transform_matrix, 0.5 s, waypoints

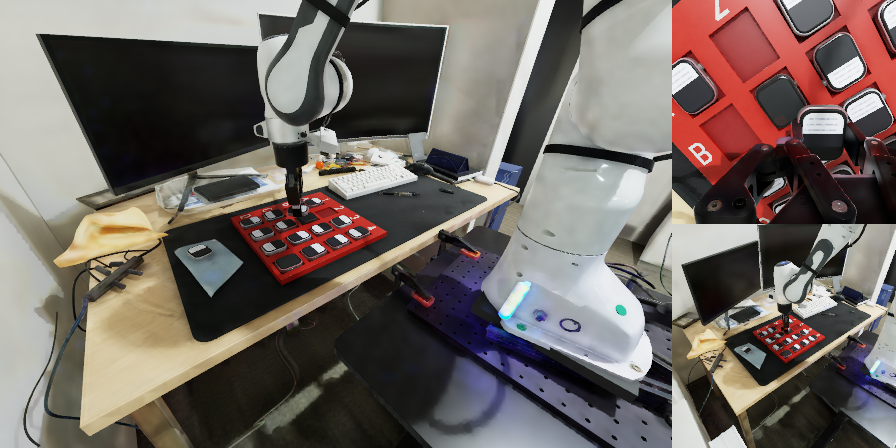R 476 139 65, -4 -3 -100, -75 66 1, 40. Camera -3 475 368, 61 -60 -52, -70 -72 1
matrix: -0.662 -0.748 -0.037 0.476 -0.748 0.663 -0.025 0.139 0.044 0.011 -0.999 0.065; gripper: 0.040

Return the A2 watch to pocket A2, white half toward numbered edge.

matrix: -0.441 -0.898 -0.009 0.479 -0.898 0.441 -0.002 0.066 0.006 0.007 -1.000 0.058; gripper: 0.028
